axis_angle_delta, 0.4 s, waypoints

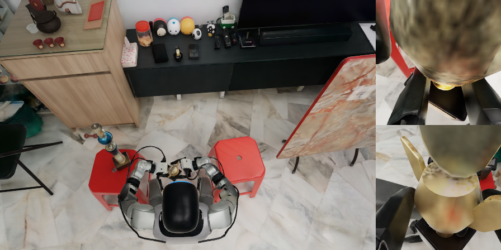R 251 51 216, -11 94 -33, 98 16 13, 61. L 257 54 163, -4 -84 -54, -99 11 -10, 26. Camera -100 -35 1316, 49 1 -87, -2 -100 -2

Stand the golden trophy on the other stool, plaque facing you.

right position: 0.0 0.1 0.0; gripper: 7.3
left position: 0.0 0.0 -0.1; rotation: -0.08 0.02 1.00 0.4; gripper: 0.0
